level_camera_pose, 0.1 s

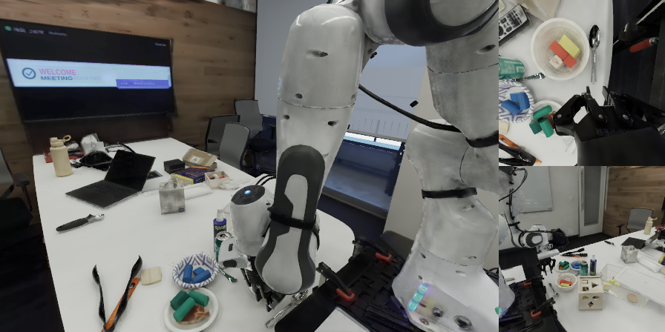R 53 547 481, 15 98 15, 66 2 -75, 35. Camera 640, 1 33 94, 100 -2 0
R513637370515598515566502425035

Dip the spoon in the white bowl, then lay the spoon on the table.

R516635370517597515565501424035
